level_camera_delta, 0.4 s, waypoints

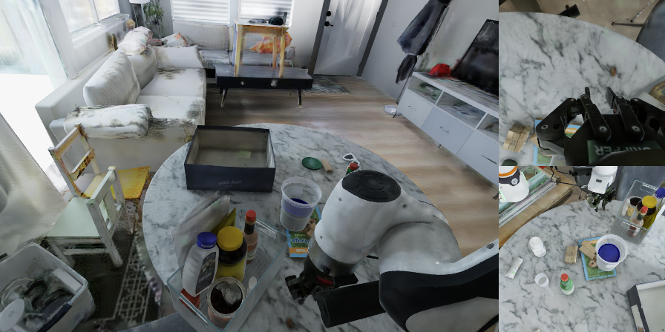R 173 547 246, -2 100 1, -97 -2 -24, 34. Camera 607, 5 61 79, 100 -8 0

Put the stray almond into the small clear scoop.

R466502465499494498501
